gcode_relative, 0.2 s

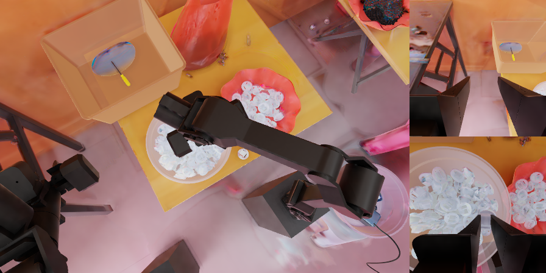R 293 -114 139, 25 -17 -95, -13 -98 14, 11. L 357 221 276, 77 -3 -64, -3 -100 1, 40. Camera 131 -5 796, 22 -13 -97, -54 -84 -1

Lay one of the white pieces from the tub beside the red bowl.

T1 G91 G1 X-0.4 Y-0.7 Z11.2 A0.0 B0.0 C0.0 S2.4
T2 G91 G1 X0.0 Y0.0 Z0.0 A0.0 B0.0 C0.0 S41.4
